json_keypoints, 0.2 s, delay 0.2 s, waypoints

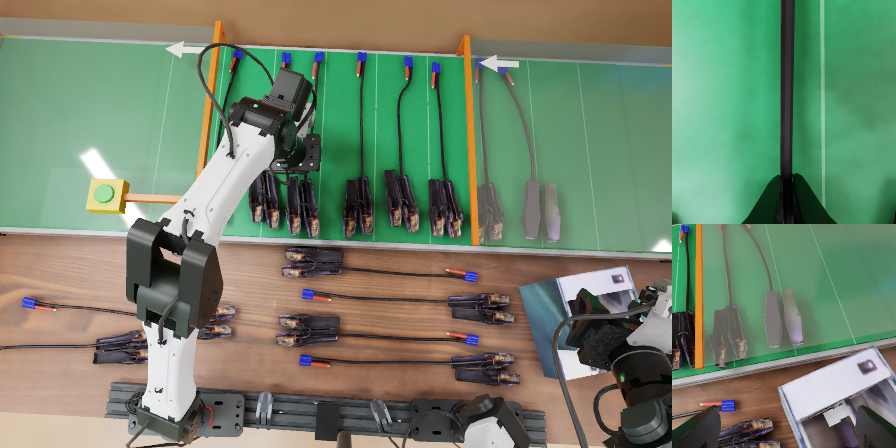R 193 -370 281, 75 -16 -64, -21 -98 0, 67. L 464 57 71, 13 -23 -97, -5 -97 22, 6. Camera 145 3 858, 25 -1 -97, 3 -100 2
{"right": {"points": [103.0, -350.7, 357.9, 202.0, -328.0, 280.7, 183.7, -412.6, 281.0]}, "left": {"points": [448.0, 84.3, 186.8, 462.8, 44.4, 73.8, 464.2, 69.9, 68.1]}}

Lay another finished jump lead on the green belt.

{"right": {"points": [102.4, -350.7, 357.6, 201.6, -329.0, 280.5, 183.2, -412.9, 281.1]}, "left": {"points": [451.6, 81.2, 185.7, 470.0, 41.7, 73.5, 471.3, 61.1, 68.7]}}
